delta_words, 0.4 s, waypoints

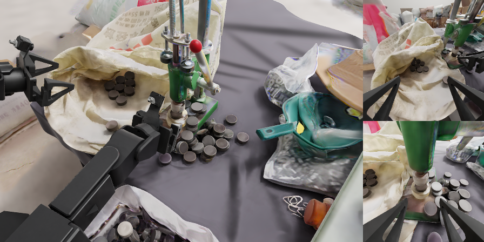R -34 587 515, 45 44 77, 87 -1 -50, 65. L -303 496 594, 75 35 56, 59 1 -81, 99. Camera 665, 0 75 67, 100 0 0

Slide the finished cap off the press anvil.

R right 16 down 8 away 45 ccw 1 open 1 L close 1
